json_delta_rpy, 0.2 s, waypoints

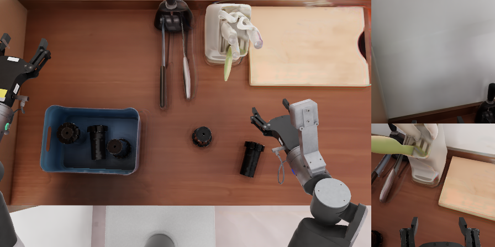R 468 -320 139, 79 22 -57, 27 -96 -1, 70. L 571 207 288, 96 -16 -23, -17 -99 0, 70. Camera 320 -111 849, 16 0 -99, 0 -100 0

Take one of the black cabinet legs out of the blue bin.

{"right": {"position": {"x": -1.5, "y": 8.5, "z": 7.8}, "rotation": {"roll": -2.4, "pitch": -0.9, "yaw": 3.2}, "grip": 0.83}}
